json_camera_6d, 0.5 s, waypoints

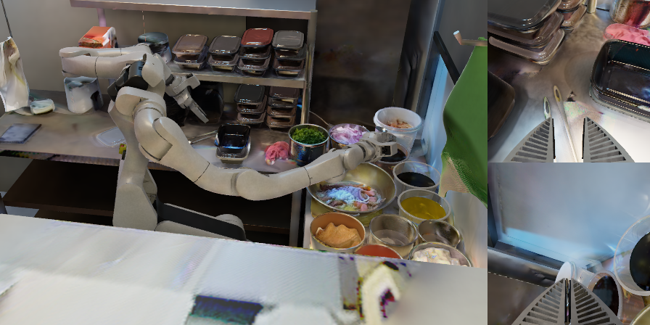R 542 -84 1833, 67 -22 71, 13 98 18, 3. L -178 -203 2242, 55 58 60, 27 56 -78, 38. Camera 1219, 0 -83 -56
{"right": {"position": [0.542, -0.084, 1.833], "rotation": [0.728, 0.026, -0.685, 0.132, 0.975, 0.178], "gripper": 0.003}, "left": {"position": [-0.178, -0.203, 2.242], "rotation": [0.790, -0.592, -0.157, 0.265, 0.562, -0.784], "gripper": 0.038}}

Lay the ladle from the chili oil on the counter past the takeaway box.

{"right": {"position": [0.387, -0.070, 1.823], "rotation": [0.824, -0.057, -0.563, 0.235, 0.939, 0.249], "gripper": 0.000}, "left": {"position": [-0.144, -0.228, 2.163], "rotation": [0.806, -0.454, -0.378, -0.172, 0.432, -0.885], "gripper": 0.039}}
